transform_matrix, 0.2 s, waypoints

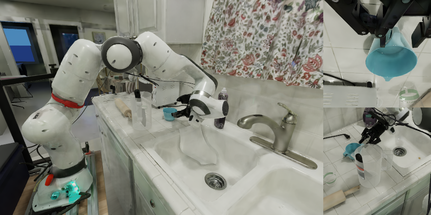R 586 111 268, -18 89 -41, -98 -20 -1, 45. Camera 123 -612 658, 41 83 -38, 89 -45 0
matrix: 0.092 -0.979 -0.180 0.586 -0.399 -0.202 0.895 0.111 -0.913 -0.011 -0.409 0.268; gripper: 0.045

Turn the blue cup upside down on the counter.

matrix: 0.081 -0.981 -0.179 0.592 -0.414 -0.196 0.889 0.112 -0.907 0.002 -0.421 0.257; gripper: 0.044
